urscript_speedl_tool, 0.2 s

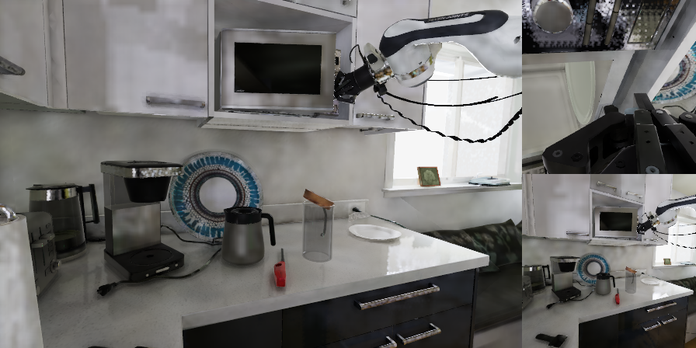R 243 -204 943, -73 38 57, 31 92 -23, 0. Camera 376, 0 8 100, 100 -1 0

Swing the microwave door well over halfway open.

speedl(in_tool([-0.219, 0.048, -0.104, 0.01, -0.01, 0.01]), a=5)
rq_move(254)
